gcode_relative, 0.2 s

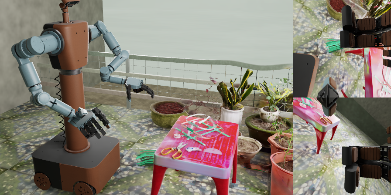R 465 -437 191, 65 25 -72, -27 96 9, 145, tips -79 -43 124, -125 -204 92, -101 -217 86, -14 -82 62, 5 -92 53. L 410 203 153, -9 6 -99, 84 54 -4, 146, tips -81 47 121, -118 210 87, -92 221 83, -12 82 60, 8 91 52. Base. Camera 1140 -1705 902, -31 89 -34, 94 33 0

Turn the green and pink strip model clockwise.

T2 G91 G1 X0.0 Y0.0 Z0.0 A0.0 B0.0 C0.0 S146.7
M100 (base) 10.5 1.3 -0.3
